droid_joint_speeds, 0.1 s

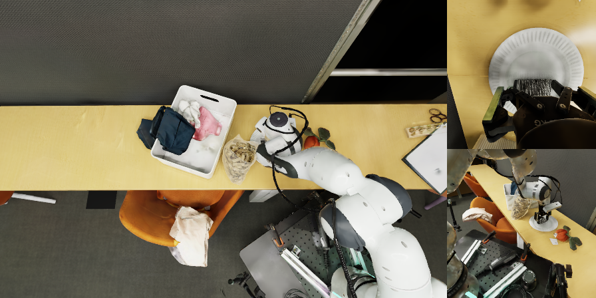R joints 0 53 -7 -92 1 144 -65, 666 -86 9, -3 -9 -100, -87 50 -2, 88. Camera 455 310 1182, 26 -15 -95, -51 -86 -1

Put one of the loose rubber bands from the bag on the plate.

[0.00, 0.00, 0.00, 0.01, 0.00, -0.01, 0.00, 0.00]
